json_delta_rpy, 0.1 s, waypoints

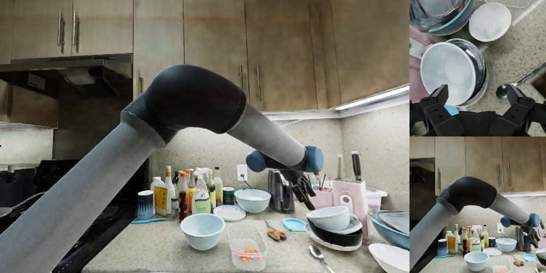R 776 -277 181, 18 -48 -86, -96 12 -27, 85. Camera 62 -241 398, 85 53 7, 53 -85 -3

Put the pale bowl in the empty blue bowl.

{"arm": {"position": {"x": 1.5, "y": -2.5, "z": -4.5}, "rotation": {"roll": 0.2, "pitch": 0.4, "yaw": 0.1}, "grip": 0.72}}
